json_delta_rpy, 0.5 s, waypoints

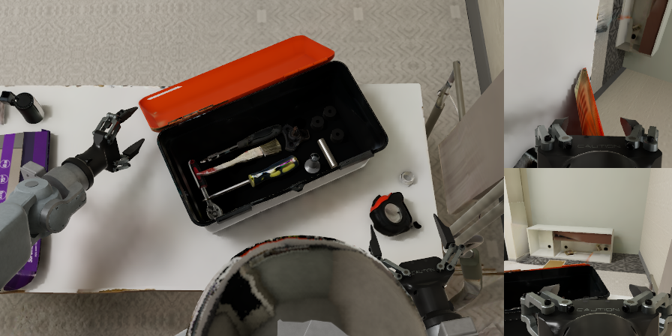R 296 -215 308, 95 14 -28, 15 -99 3, 101. L 564 256 90, 74 -51 -43, 54 7 84, 77. Camera 24 27 1269, 35 0 -94, -1 -100 0

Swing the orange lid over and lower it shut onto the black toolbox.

{"left": {"position": {"x": 30.7, "y": -21.9, "z": -17.8}, "rotation": {"roll": 0.2, "pitch": 0.0, "yaw": -0.3}}}
